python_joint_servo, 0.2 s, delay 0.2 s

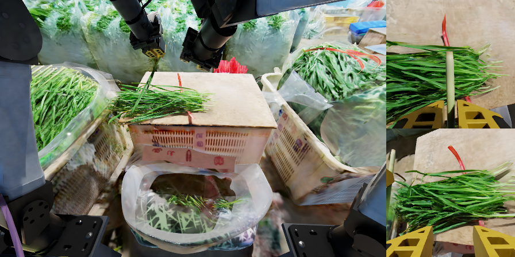R joints 42 104 90 -28 12 45, 404 16 221, 68 33 -66, 2 -90 -43, 31. L joints -16 119 120 -61 9 -18, 480 133 217, 42 -29 -86, -8 -95 29, 7. Camera -73 -1 404, 72 2 -69, 4 -100 0
right.servo_j([0.732, 1.817, 1.568, -0.485, 0.210, 0.791])
right.gripper.move(0.031)
left.servo_j([-0.286, 2.071, 2.090, -1.070, 0.158, -0.316])
left.gripper.move(0.007)

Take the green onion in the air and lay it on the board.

right.servo_j([0.781, 1.863, 1.642, -0.408, 0.264, 0.839])
right.gripper.move(0.030)
left.servo_j([-0.337, 2.122, 2.187, -1.089, 0.136, -0.422])
left.gripper.move(0.004)
